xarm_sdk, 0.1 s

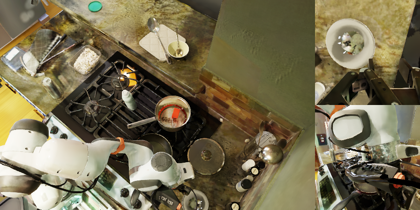R 332 -441 134, 6 -26 -96, -12 96 -26, 45. Camera 153 -486 1297, 34 30 -89, 64 -77 -1
arm.set_servo_cartesian([332.0, -441.3, 134.0, -164.8, 1.2, -172.3])
arm.set_gripper_position(433)

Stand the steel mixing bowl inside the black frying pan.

arm.set_servo_cartesian([329.1, -446.1, 133.2, -165.2, -0.2, -172.3])
arm.set_gripper_position(435)
